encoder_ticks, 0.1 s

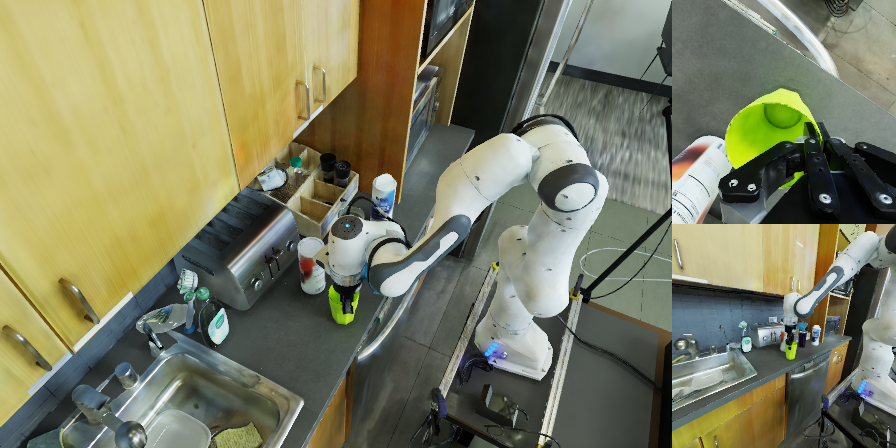R joints 32 -6 -3 -144 -7 137 2, 401 213 222, 4 -5 -100, -53 84 -7, 6. Camera 80 853 1282, 34 -61 -72, -88 -48 0
2416,1984,2014,413,1967,3608,2069,6

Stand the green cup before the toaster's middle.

2416,1984,2014,412,1967,3608,2069,4
